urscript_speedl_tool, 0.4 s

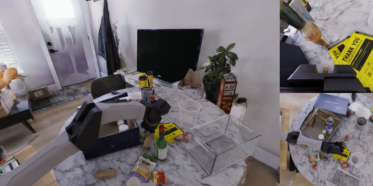R 4 532 581, -2 74 67, 80 42 -43, 12. Camera 554, -3 45 89, 100 6 0

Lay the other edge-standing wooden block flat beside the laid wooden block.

speedl(in_tool([-0.001, -0.001, 0.000, 0.00, 0.00, 0.00]), a=5)
rq_move(255)
